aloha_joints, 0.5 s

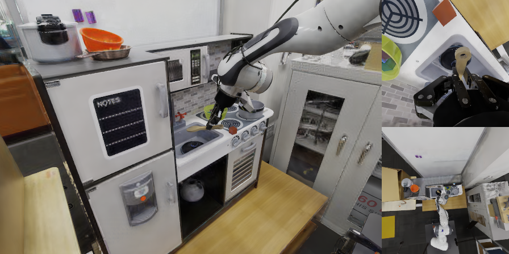R joints -27 39 18 -94 15 145 -68, 751 -99 53, 33 29 -90, -67 74 -1, 19. Camera 221 457 469, 67 -57 -48, -66 -75 -3
[-0.472, 0.684, 0.318, -1.636, 0.269, 2.537, -1.190, 0.21]

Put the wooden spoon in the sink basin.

[-0.226, 0.693, 0.174, -1.647, 0.186, 2.653, -0.821, 0.00]
